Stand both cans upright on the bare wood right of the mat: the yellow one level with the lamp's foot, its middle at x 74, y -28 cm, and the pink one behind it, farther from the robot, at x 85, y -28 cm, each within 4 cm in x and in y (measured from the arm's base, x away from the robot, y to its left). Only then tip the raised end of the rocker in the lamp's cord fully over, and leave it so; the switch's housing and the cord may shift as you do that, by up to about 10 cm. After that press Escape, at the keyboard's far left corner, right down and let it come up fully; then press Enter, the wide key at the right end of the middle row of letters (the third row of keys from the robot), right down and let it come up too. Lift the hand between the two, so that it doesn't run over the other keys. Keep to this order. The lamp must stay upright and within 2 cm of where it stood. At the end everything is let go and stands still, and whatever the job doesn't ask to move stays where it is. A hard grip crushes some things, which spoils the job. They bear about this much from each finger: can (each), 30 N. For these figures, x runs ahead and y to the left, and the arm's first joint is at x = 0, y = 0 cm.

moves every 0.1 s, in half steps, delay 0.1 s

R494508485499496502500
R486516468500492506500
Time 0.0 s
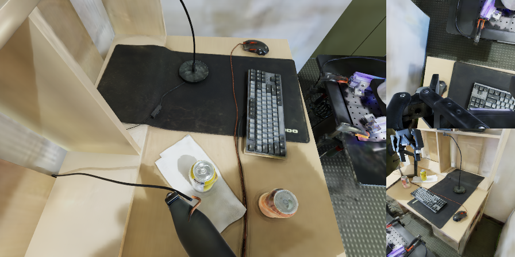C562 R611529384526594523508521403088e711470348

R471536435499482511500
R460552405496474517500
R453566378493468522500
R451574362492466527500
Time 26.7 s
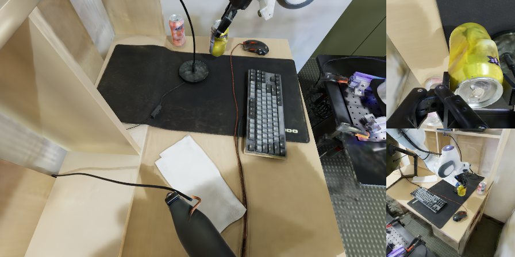C562 R520605413463592514465500406063e635486369

R412514642500514498500
R422528618500512498500
R434538597500510498500
R452554564
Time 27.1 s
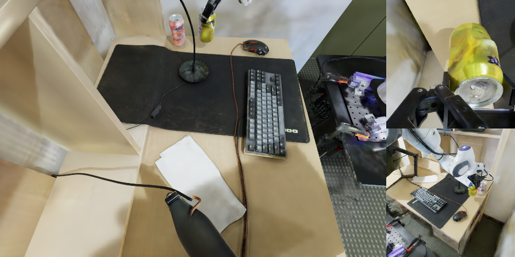C562 R510608432464592517458500409063e627496376

R465562542
R479560524
R487550514
R492528508
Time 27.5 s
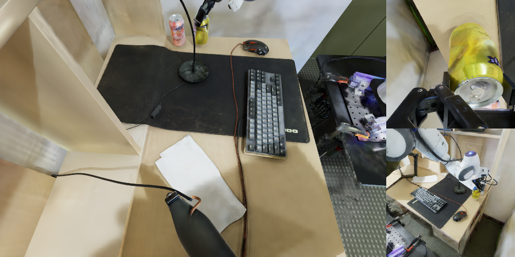C562 R507617436466593516457500410063e622504380

R494510508
R494498508
R496494507
R498496507
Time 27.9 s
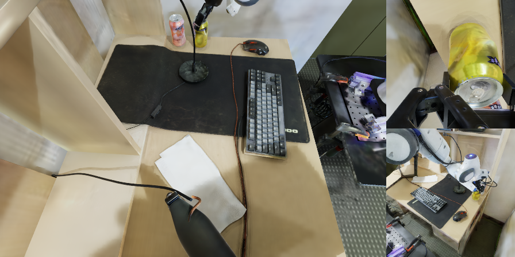C562 R506619436466592516457500410063e621506380

R501498504
hold
hold
hold
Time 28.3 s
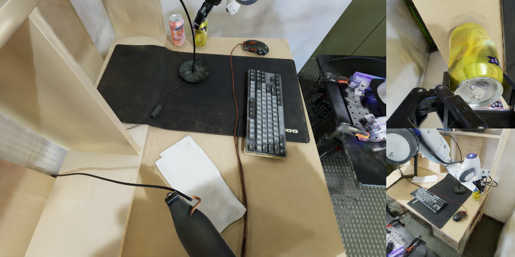C562 R506618437465592517457500410063e621506381

hold
R502500500500500502524
R502500500500500502524
R502500500500500502522
R504500499500500500513
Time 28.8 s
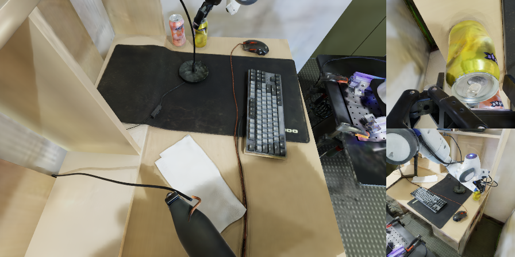C562 R505618437465592517457500410084e621506381

R509482496
R515464492
R529430483
R543400473
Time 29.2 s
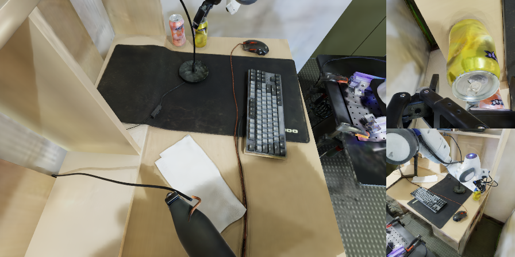C562 R505616437464592517457500410088e622504380

R566406434503486495500
R588426398508472490500
R606460356511458487500
R615482335515448486500
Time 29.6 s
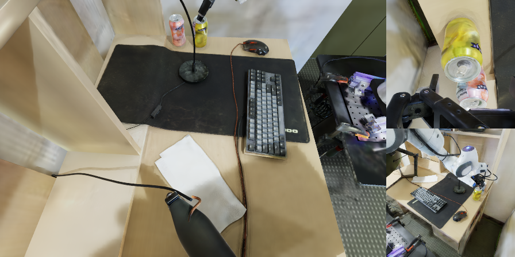C562 R511605428464592516467503406088e629494375

R618496330519444487500
R619498332520442489500
R602496338520440489500
R583492345520440491500
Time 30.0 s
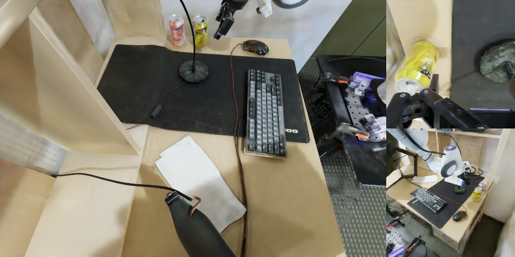C562 R524608402464593513496512401088e636484368

R550488355521440493500
R525488362519440493500
R490490370519440495460
R466492379519440495460
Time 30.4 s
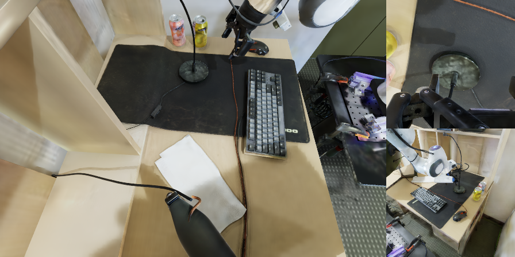C562 R528608380464593510527520406084e640480362

R429496388522440497461
R398500396522442497471
R367510405523442494480
R346518411525444492490
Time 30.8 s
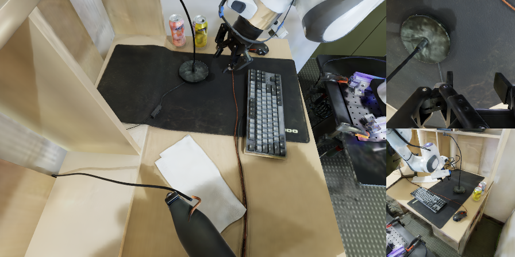C562 R517607361461592506554528421046e635483358

R331522417525444494500
R323524419525444494500
R327532426526448496500
R333538435524452496500
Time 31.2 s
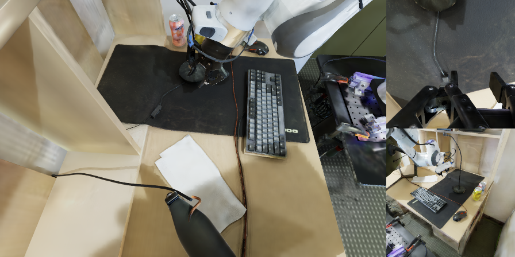C562 R496609346462592505575534443045e623495356

R357556455520466497500
R378568475514478499500
R410568496510490500500
R432562509508496500500
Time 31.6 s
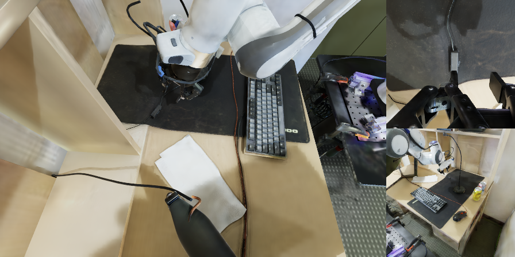C562 R480617339461592504583536457045e612510354

R456538513508498500500
R470516512508500498500
R480498509508500498500
R487492507508502498500
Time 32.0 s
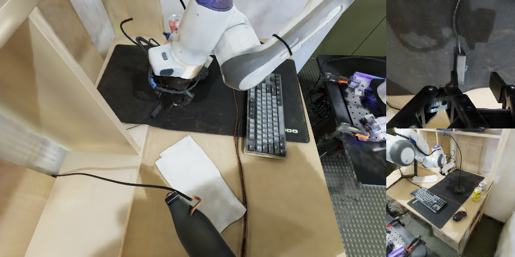C562 R475623340461592503583537458045e608519354

R491492506508502498500
R495494505508502498500
R495498505506502499500
R497500505
